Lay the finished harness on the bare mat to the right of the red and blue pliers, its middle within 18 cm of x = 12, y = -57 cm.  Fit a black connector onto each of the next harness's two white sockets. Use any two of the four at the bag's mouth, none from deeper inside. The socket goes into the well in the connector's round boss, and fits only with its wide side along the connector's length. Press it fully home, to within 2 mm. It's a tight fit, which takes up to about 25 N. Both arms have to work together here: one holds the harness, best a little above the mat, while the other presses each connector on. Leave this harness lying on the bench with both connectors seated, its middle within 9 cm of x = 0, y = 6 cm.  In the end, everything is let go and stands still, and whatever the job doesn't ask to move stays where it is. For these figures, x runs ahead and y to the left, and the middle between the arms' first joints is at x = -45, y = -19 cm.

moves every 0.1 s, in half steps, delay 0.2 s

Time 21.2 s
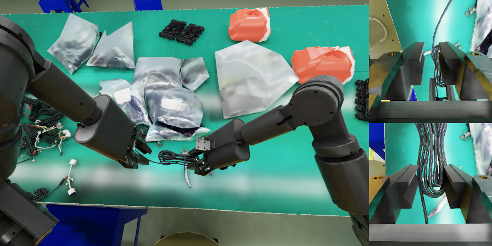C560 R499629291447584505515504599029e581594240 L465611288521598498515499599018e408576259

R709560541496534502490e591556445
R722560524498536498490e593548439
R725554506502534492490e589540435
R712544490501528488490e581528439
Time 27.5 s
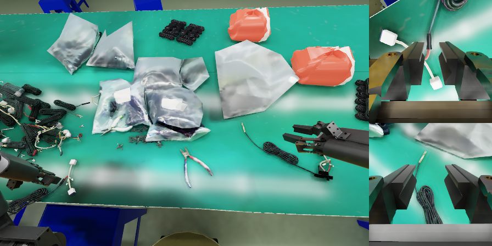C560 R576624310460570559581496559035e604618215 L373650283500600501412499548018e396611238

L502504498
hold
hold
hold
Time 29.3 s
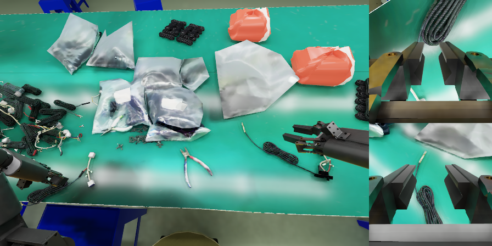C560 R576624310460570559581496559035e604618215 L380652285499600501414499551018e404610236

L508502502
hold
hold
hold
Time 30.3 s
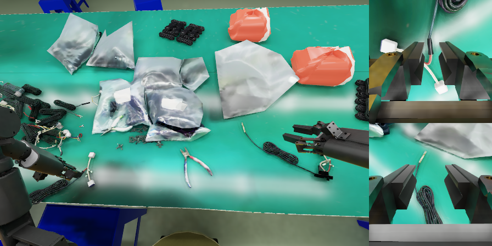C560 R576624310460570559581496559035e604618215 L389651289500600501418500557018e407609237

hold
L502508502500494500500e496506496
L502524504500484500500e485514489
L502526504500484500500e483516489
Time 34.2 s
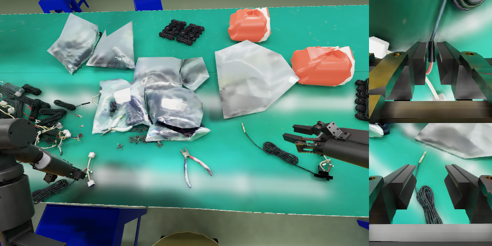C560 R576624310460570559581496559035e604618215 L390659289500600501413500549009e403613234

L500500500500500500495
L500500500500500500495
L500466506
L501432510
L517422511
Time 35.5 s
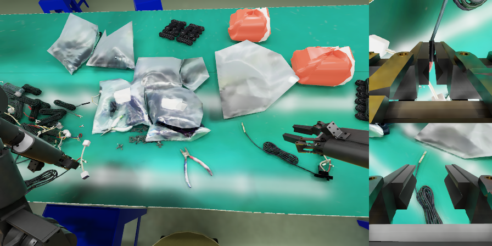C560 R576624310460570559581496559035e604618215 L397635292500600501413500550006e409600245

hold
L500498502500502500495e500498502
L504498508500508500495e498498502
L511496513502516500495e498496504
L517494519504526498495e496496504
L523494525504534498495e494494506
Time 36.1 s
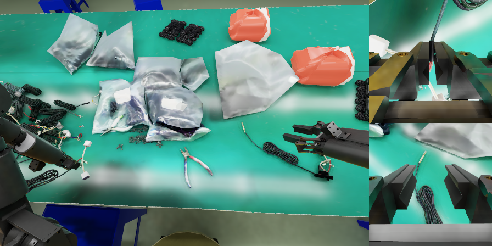C560 R576624310460570559581496559035e604618215 L398635292500600501415500553006e410599245

L530492530506540498495e494490508
L536490532506548498495e495490510
L542490532506554498495e491488513
L548490531506558496495e491486513
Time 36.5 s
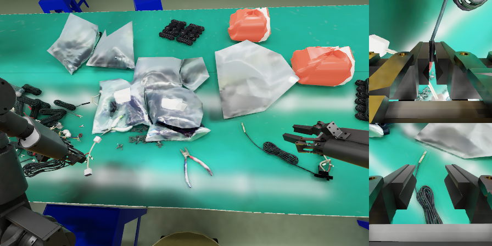C560 R576624310460570559581496559035e604618215 L404634298503600504433499574006e408598247

L554490529506564496495e491484515
L560490527506566498495e489482515
L563492521504570496495e489480517
L565494514504574494495e489480517
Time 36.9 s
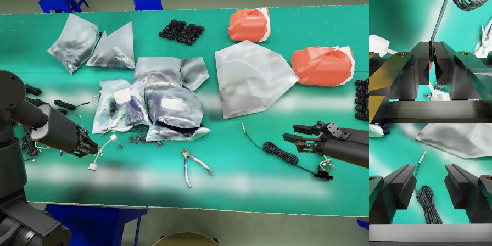C560 R576624310460570559581496559035e604618215 L415632304507600506475496597006e406595250

L569494508504574494495e489480517
L568496500504576494495e487478517
L568498490502576492495e487478517
L567500482499576490495e487476517
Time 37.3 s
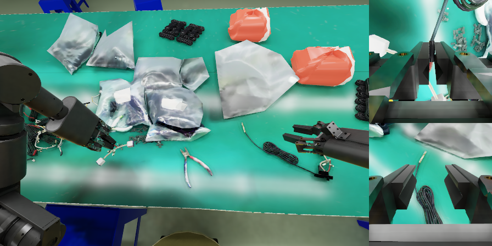C560 R576624310460570559581496559035e604618215 L430631307514599502531493595006e404590253

L565500476499576488495e487474517
L560500469499572486495e487474515
L556500461497570484495e487474515
L552500457495568484495e489472515
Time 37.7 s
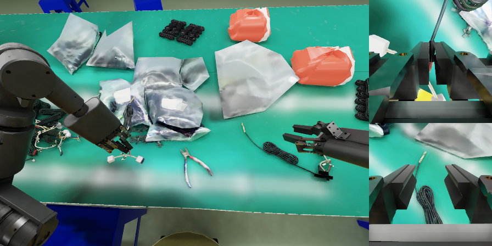C560 R576624310460570559581496559035e604618215 L444631302521597492579488561006e401585257

L548500455495566482495e489470515
L543496454495562478495e487474513
L537494452495556476495e487476511
L535494452495552474495e487476511
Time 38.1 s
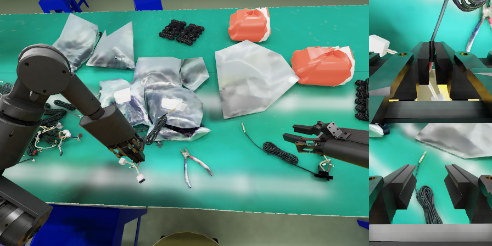C560 R576624310460570559581496559035e604618215 L455631292526594476596477513006e398580260

L532492454493548474495e489474511
L528488456493544474495e491472511
L528486462494538472495e488476509
L526486465496532472495e488478507
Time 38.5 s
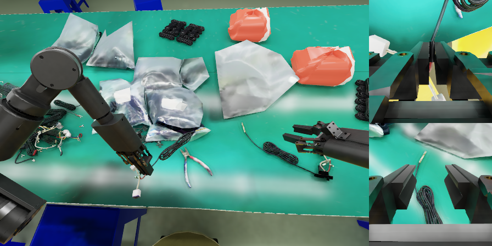C560 R576624310460570559581496559035e604618215 L463630282531587461588458477006e396574262

L522482471497528474495e488480507
L521482477497526474495e494478506
L521482481499522474495e492480506
L519482485499516476495e490482505
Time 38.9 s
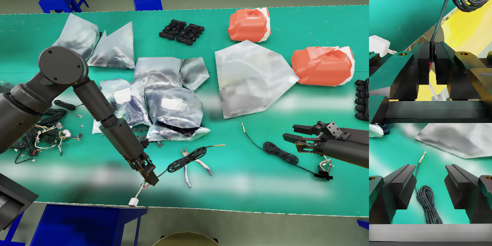C560 R576624310460570559581496559035e604618215 L468627274537578450569441458006e394570264

L516482491499514478495e492484504
L514484493501512480495e494486504
L514486495501508482495e492488502
L512486499501506484495e496488502
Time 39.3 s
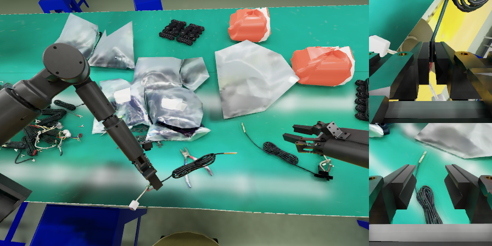C560 R576624310460570559581496559035e604618215 L472623271543570444551429451006e392566265

L508488500501504488495e500490502
L506492500500504492495e500494502
L504496502e506496500
Le500498500
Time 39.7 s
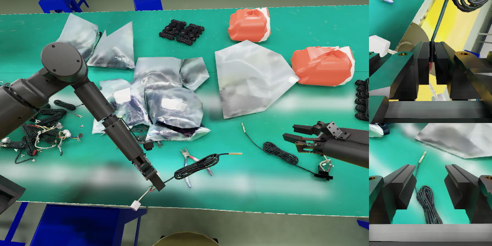C560 R576624310460570559581496559035e604618215 L474621271548566442541425448006e391564265

hold
hold
hold
hold
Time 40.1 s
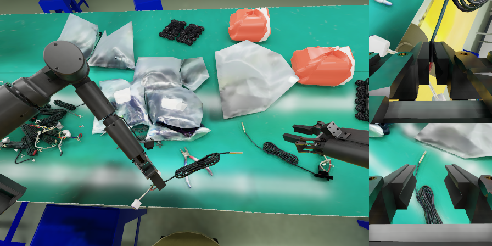C560 R576624310460570559581496559035e604618215 L474621271548565442540424448006e392563265

L500500500513516485495
L500500500525530473495
L500502500532544462495
L500502500539556452495e512526493
L500500500541556450495e510528493
L500500500541556450495
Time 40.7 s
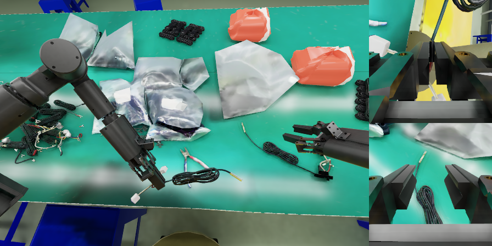C560 R576624310460570559581496559035e604618215 L475620271549566442503433426006e392565265

L500500500541556450495
L500500500541556450495
L500502500541556452495
L500500500541556452495
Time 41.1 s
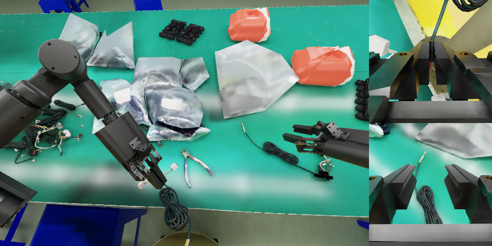C560 R576624310460570559581496559035e604618215 L475620271549565442446471421006e394568264

L500500500541556450495
L500500500541554450495
L500500500541554452495
L500502500541556452495
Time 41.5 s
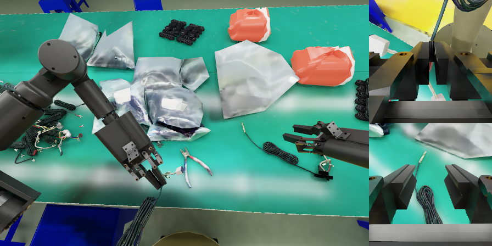C560 R576624310460570559581496559035e604618215 L475620271549565442415522453006e395570263

L500502500534546460495
L500500500526536468495
L498500500513518483495
hold
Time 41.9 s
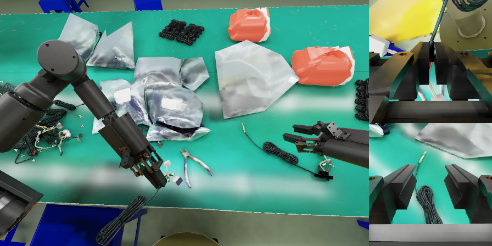C560 R576624310460570559581496559035e604618215 L475620271549566442419559499006e395571263

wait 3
R496502502e500500500
R488506509498504502500e496500502
R479514519494510504500e492498504
R467522528492512504500e490496507
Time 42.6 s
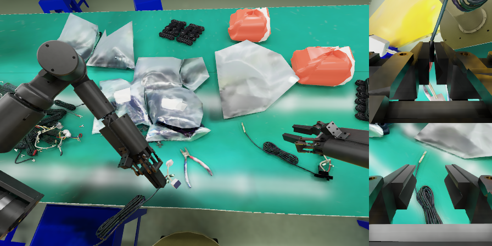C560 R576625310460570559581496559035e604618215 L475620271549565442422563505006e396572263

R458526534492514502500e488496509
R450530537492518502500e484496509
R442534539494520502500e484496509
R436538540496520502500e485494511
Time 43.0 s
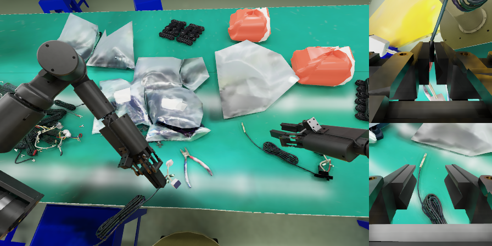C560 R569630316465573559587502549035e602617217 L475620271549565442422562505006e396572263

R430538540498518500500e483492511
R426536538502518498500e483490515
R422534534506516498500e487490513
R420528531510512497500e487490513
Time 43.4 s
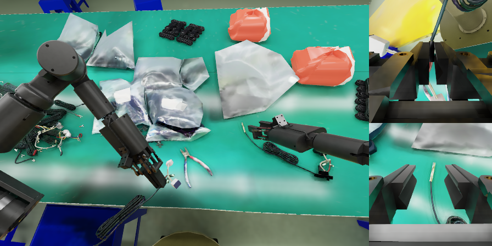C560 R555639325473574562594505534035e599616219 L475620271549565442422562505006e396572263

R417524525514510499500e489490511
R415518519518506499500e491490511
R417514513520502499500e493488512
R418510507520498501500e493488512
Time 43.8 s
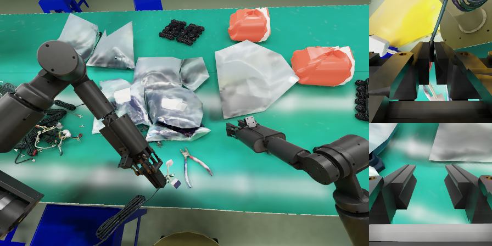C560 R537645331480569570597503524035e596614221 L475620271549565442422562505006e396572263

R420508498518494501500e495490510
R423506492516490501500e495490510
R435504492516490501500e497490510
R447504491512492501500e498492508
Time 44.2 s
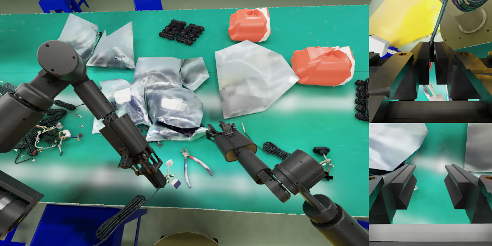C560 R519647332478558578596501526035e595612224 L475620271549565442422562505006e396572263

R459502490508492502500e498494506
R478500493506496502500e500498502
R494500498e500500500
hold
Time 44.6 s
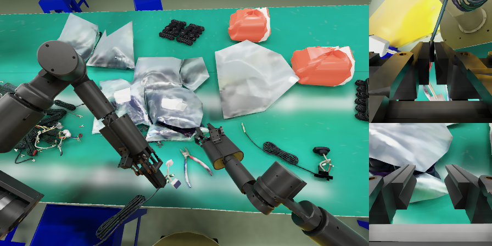C560 R509648330473551581595500532035e594610225 L475620271549565442422562505006e396572263

hold
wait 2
R495506510e492498504
R488520535e475494511
R483530549e463492514
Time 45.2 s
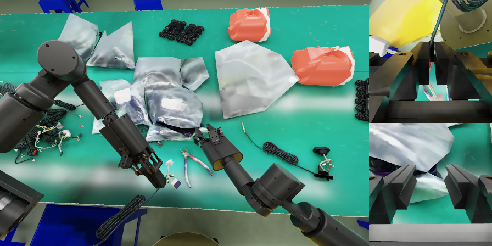C560 R508648330473551582595500532035e594610225 L475620271549565442422562505006e396572263

R484522537e469494512
R491508515e486496505
R500504504
hold
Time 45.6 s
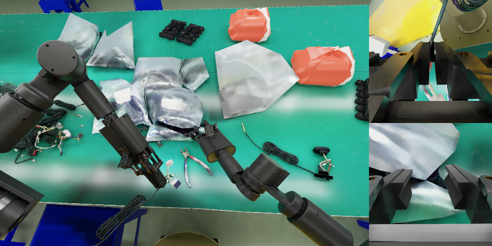C560 R506654337473551582595500532035e589609227 L475620271549565442422562505006e396572263

hold
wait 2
R500502502
R500504502
R500504502
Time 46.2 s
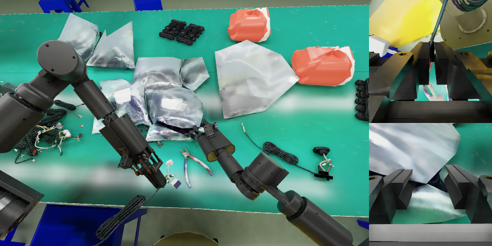C560 R505654338472551582595500532035e588609228 L475620271549565442422562505006e396572263

R498504502
R498504502
R500506502
R500506502
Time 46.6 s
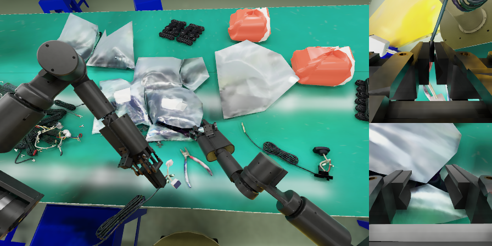C560 R505654338472551582595500532035e588609228 L475620271549565442422562505006e396572263

R500504504
R498504504
R500500500
R500500500
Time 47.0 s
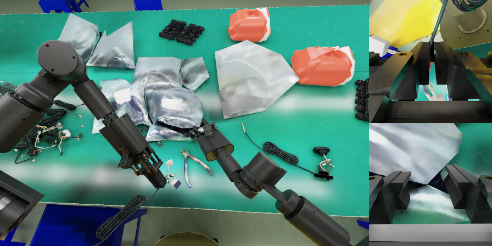C560 R505655339472550582595500532035e587609228 L475620271549565442422562505006e396572263

hold
hold
R500502500500500500465
R500500500500500500465
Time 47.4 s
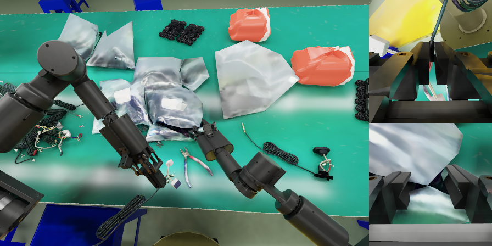C560 R505655339472550582595500532035e587609228 L475620271549565442422562505006e396572263

R500502500500500500476
R500502500500500500477
R500500500500500500477
R502480498
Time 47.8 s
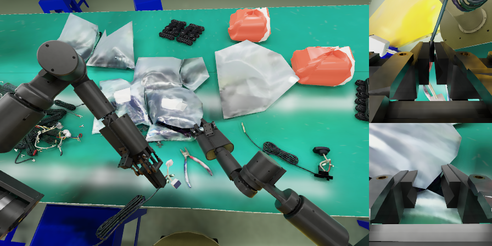C560 R505654340472550582595500532024e587608228 L475620271549565442422562505006e396572263

R502460496
R503452484500486500490
R503446474500472500490
R500442458500468500490
